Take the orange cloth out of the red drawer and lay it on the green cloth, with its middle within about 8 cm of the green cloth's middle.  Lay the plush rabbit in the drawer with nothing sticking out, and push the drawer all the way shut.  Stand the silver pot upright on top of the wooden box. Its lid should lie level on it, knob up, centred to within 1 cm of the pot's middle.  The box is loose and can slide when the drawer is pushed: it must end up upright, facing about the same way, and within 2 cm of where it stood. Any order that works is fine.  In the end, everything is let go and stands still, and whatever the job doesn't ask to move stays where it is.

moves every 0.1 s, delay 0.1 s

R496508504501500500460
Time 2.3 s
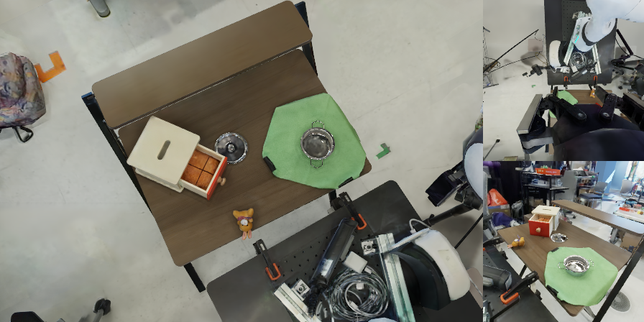C573 R591679290500598478413489452088e603613186

R493516508501499500460
R488527515502499500460
R483536520503498500469
R483535520502499500478
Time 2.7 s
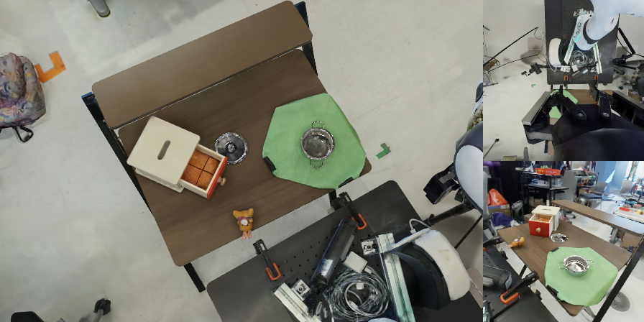C573 R590683291501598479414490451061e602613187

R482537520502499501488
R481538522503499501500
R479540523504499501500
R483530518503500501500
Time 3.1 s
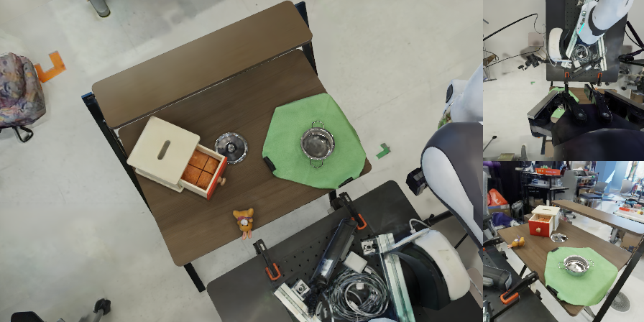C573 R585694297502598481415491448043e601611192

R483530518
R482532520503501502500
R479537522503500502500
R483530517
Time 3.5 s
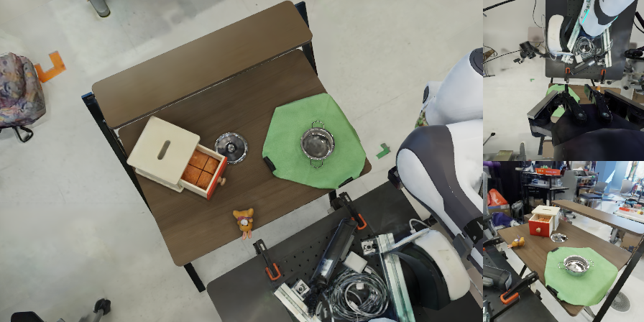C573 R580705303502599483416492446043e599609199

R483531518502500501500
R482533521503500501500
R480538523504500502500
R484530518503501502500
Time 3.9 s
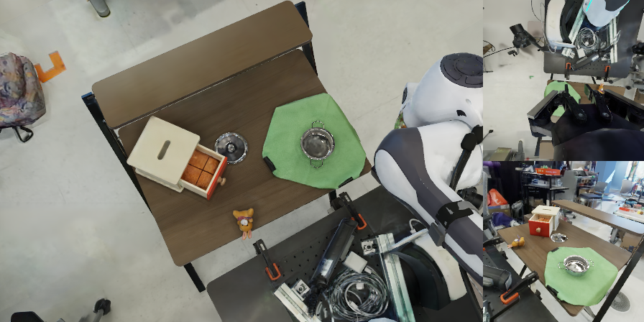C573 R576715308502599486417494444043e597608206

R484532518502501501500
R483533520503500501500
R481538523503500502500
R484530518
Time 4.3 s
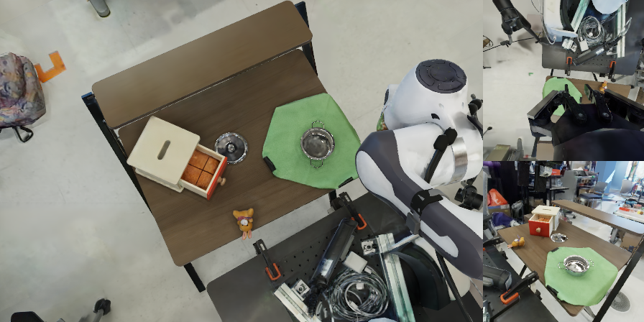C573 R571724312502599488418495443043e593607214

R485532519502500501500
R484534522503500501500
R482538525503499502500
R485530520
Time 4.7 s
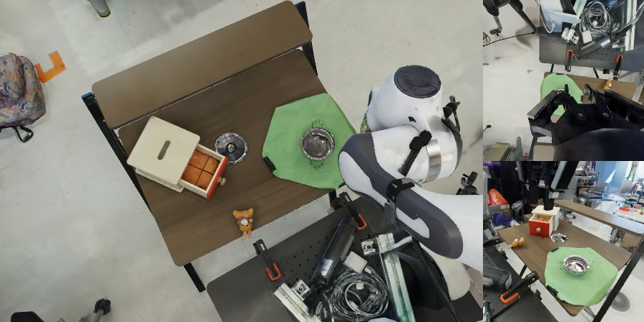C573 R567734317501599490418495443043e589607223

R485532521502498501500
R484533524503498501500
R482537528504498501500
R485529523503498501500
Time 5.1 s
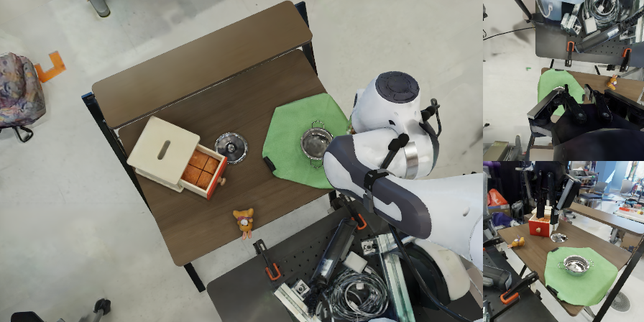C573 R563744321501600492419496442043e584608232

R485532524502497501500
R483533526503497501500
R480537528503497501500
R484530523503498501500
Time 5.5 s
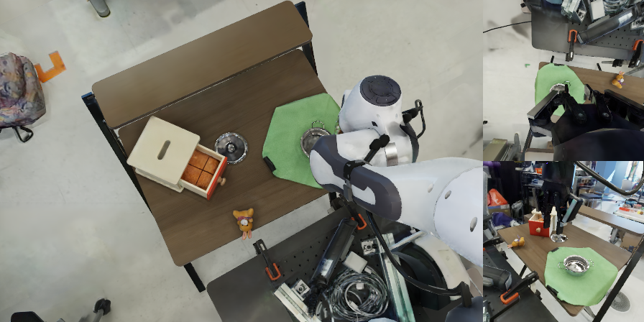C573 R560752325501600493419497441043e578611240

R483533524503498501500
R482535526503497501500
R481537527503497501500
R484531524503497501500
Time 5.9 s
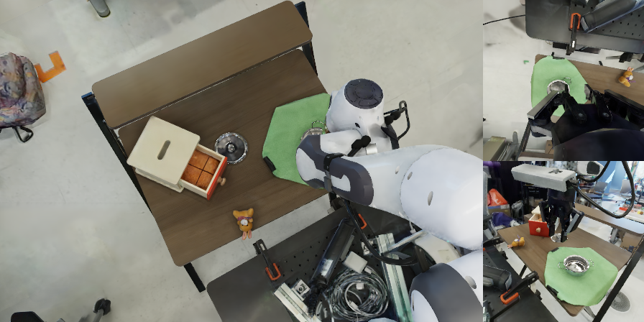C573 R555762330501600496421498439043e572616250

R486529523503498501500
R488525521503498501500
R489522520503498501500
R490519518502498501500
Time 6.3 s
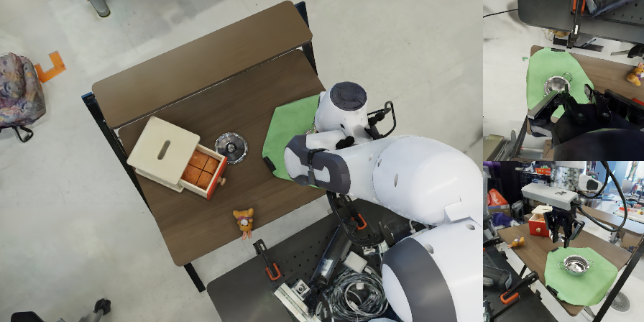C573 R551771334501600497422499438043e567621257

R491516517
R493511514
R494509514502499502500
R495508513503499502500
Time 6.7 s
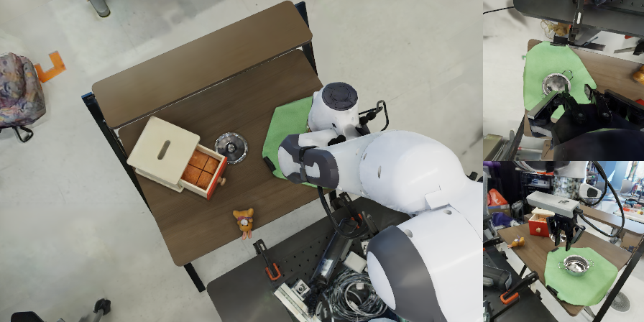C573 R549775336502600497422500437043e564624261

R495508512503499502500
R495509512502499502500
R494509511
R495507511
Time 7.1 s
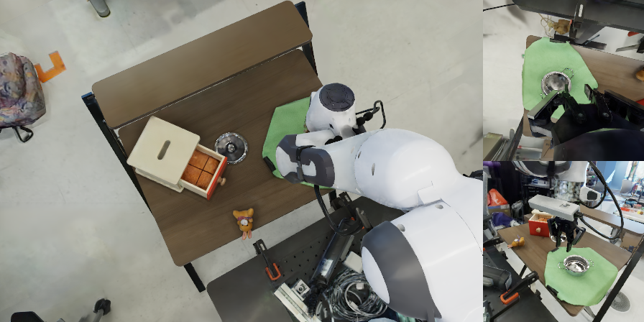C573 R549776338502600498422500437043e564625262

R497505510
R498503509
R498501508
R498500508
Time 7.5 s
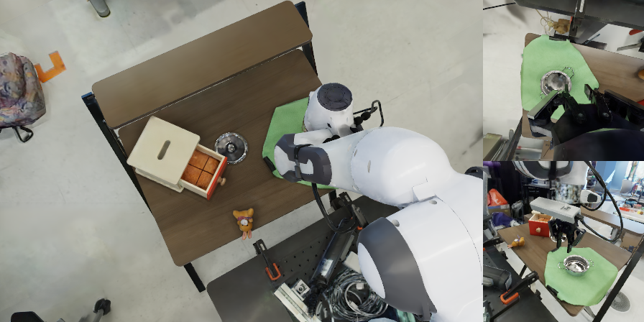C573 R548778338502600498422500437043e563626264

R498500508
R499501506
R499501504
R499501502
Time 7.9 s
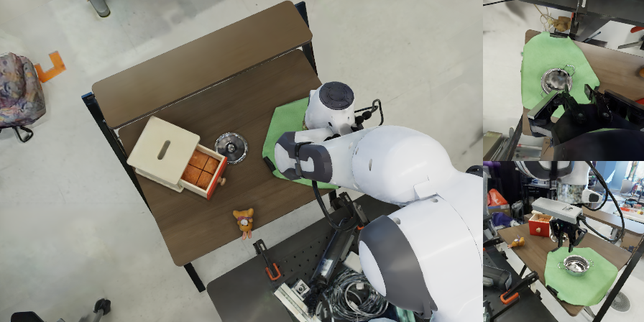C573 R548778340500600499423500437043e563627264

hold
hold
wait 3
R501509501500499500500
R501518503501498500500
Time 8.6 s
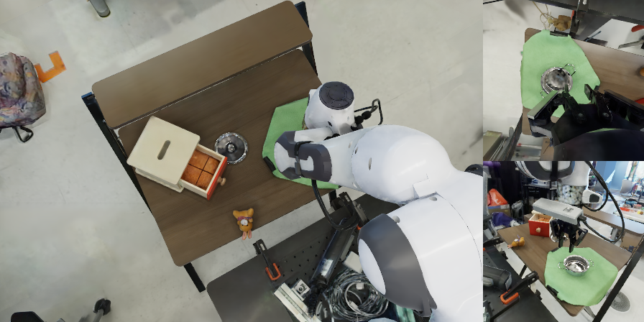C573 R547778340500600499423499436043e563628265

R502526504501497500500
R502529504
R501525505500498499500
R500521505
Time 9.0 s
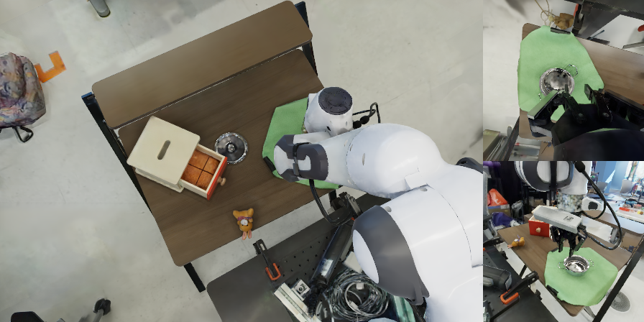C573 R548784341500600500424500435043e562631268

R499517504
R499514503
R500510502
R500509502
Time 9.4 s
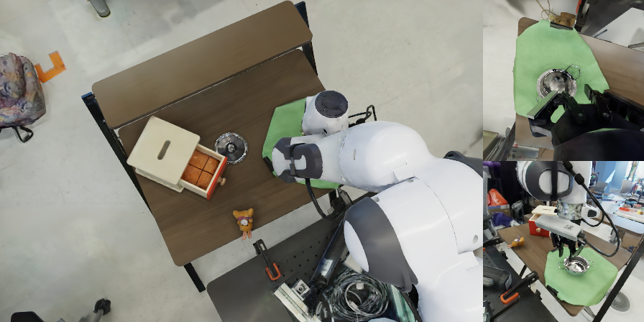C573 R548790341501600500425501434043e561635272

R500508502
R500509502
R500510501
R500508501
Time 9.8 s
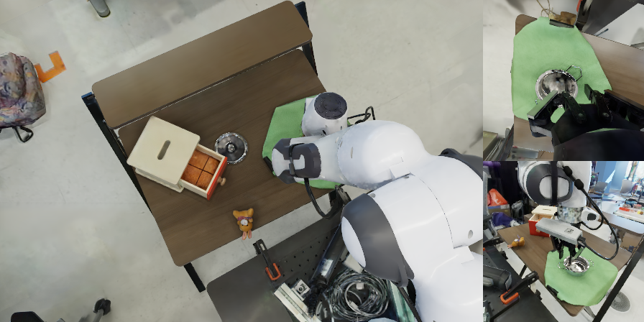C573 R548793342501600500425501434043e561636273

R500505501
R499502501
hold
hold
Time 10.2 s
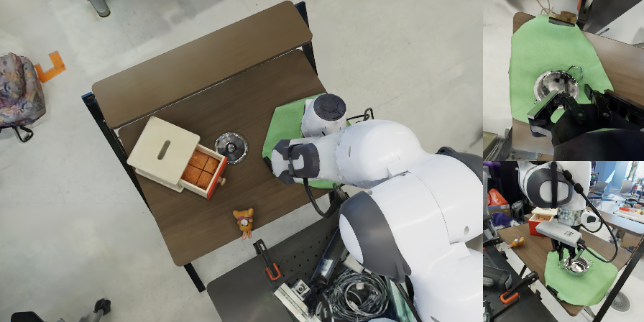C573 R548794342501600500425501434043e561637274

hold
hold
hold
R501500500500500500460
R500500500500500500460
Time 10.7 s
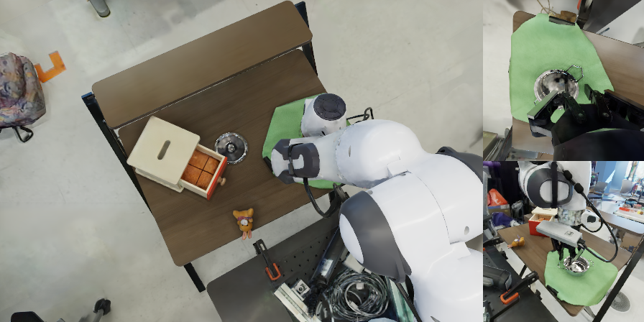C573 R548794342500600500425501434041e561637274

R500499500500500500460
R500499500500500500469
R500499500500500500479
R500499500500500500488
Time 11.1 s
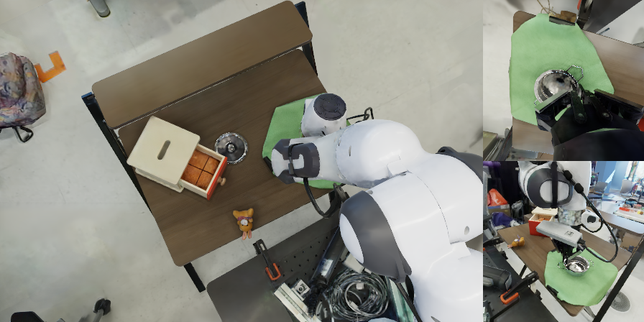C573 R548794342500600500425501434009e561637274

R500499499499500500491
R500499499499500500491
R499490499499500500491
R497480499
R482468496499498500491
R469458493499496500491
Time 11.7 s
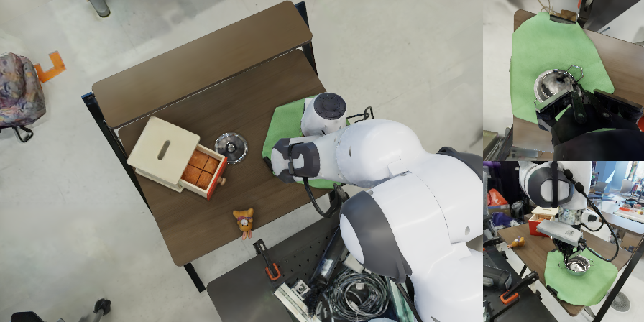C573 R547792343500600501425501434009e560636272

R458458489499495500491
R454461487499495499491
R456467486498496498491
R471477488498497497491
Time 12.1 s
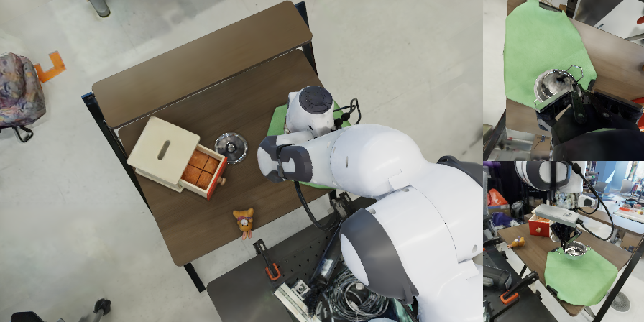C573 R532782342497600502430499429009e558632267

R474479490498498497491
R473480491498498496491
R467477491499497496491
R473480492499498497491
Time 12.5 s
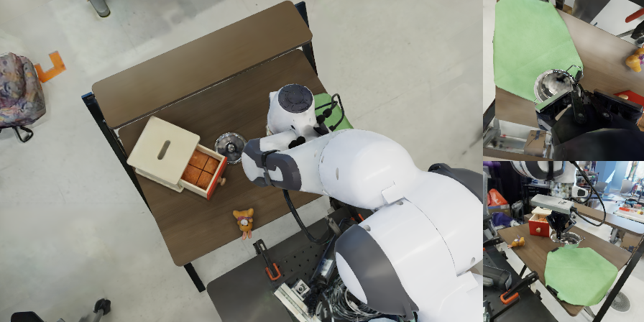C573 R524778340497600501432499427009e556630264

R471478491499498497491
R471477491499498497491
R466475491499497496491
R473479492499498496491
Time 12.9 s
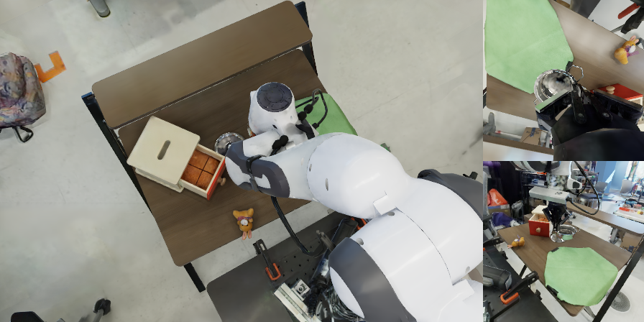C573 R513773339497600501435499424009e553629262

R471479492499498496491
R469479492499497497491
R465478492499497497491
R473481493499498496491
